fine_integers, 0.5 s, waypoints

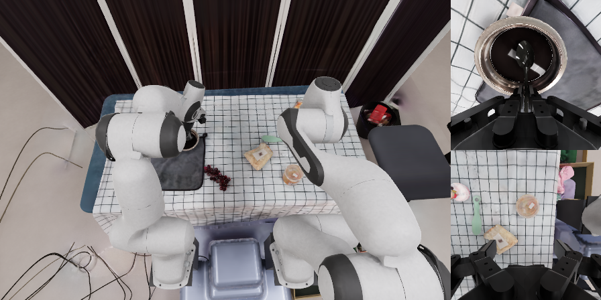R 327 -248 301, -1 1 -100, -100 -2 1, 85. L 493 245 73, -26 33 -91, -79 -61 1, 8. Camera -141 20 1128, 48 0 -88, -1 -100 -1
32721,-24833,30086,22390,-22024,-288,8497,49340,24533,7349,-26012,12895,5774,764

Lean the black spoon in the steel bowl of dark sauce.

32716,-24835,30082,22389,-22023,-290,8500,49773,24859,6010,-25999,12855,5825,0
